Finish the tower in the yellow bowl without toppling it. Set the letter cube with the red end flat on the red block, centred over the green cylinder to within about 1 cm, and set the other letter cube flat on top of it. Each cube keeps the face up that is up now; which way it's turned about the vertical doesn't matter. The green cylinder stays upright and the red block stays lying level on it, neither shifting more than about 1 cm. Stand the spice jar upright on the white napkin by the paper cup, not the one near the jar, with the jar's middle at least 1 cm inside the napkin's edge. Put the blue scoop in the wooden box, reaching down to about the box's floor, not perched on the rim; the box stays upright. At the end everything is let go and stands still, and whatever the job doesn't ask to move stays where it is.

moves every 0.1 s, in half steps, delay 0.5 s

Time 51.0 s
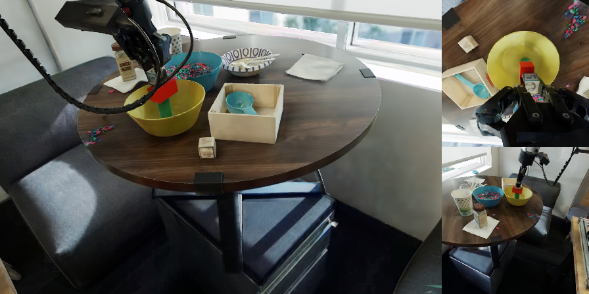C538 R462567398510598514418500557030e373453320

R499470498500498500505
R499442498
R517436476500488500505
R531440449499478498505
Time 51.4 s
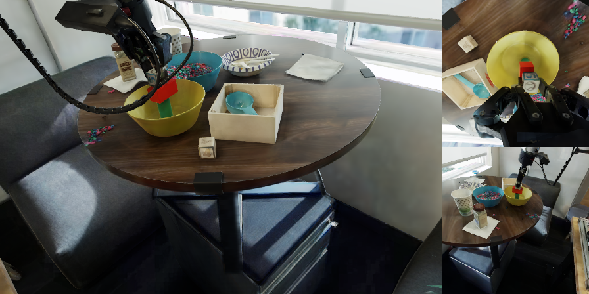C538 R462567398510598514418500557047e373453320

R541454433499474498500
R547478419500472500500
R549496418500472500500
R550506420502470499500
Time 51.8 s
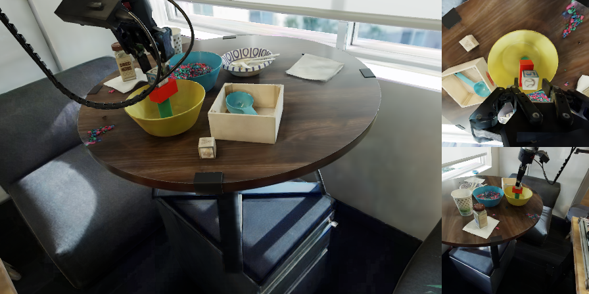C538 R463562399509599514417499556053e372452319

R551516422502470499500
R551524423500470500500
R554530424500470500500
R553544431498470501500
